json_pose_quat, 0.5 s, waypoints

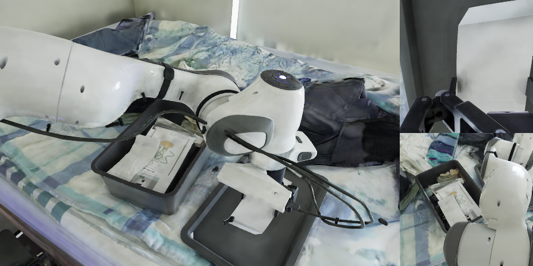R 594 -376 95, 1 -3 -100, -4 100 -3, 80. Camera 194 -504 657, 60 47 -65, 62 -79 0
{"arm": {"position": [0.594, -0.376, 0.095], "rotation": [0.004, -0.018, 1.000, -0.017], "gripper": 0.080}}

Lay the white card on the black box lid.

{"arm": {"position": [0.603, -0.378, 0.057], "rotation": [0.014, -0.022, 1.000, -0.016], "gripper": 0.040}}
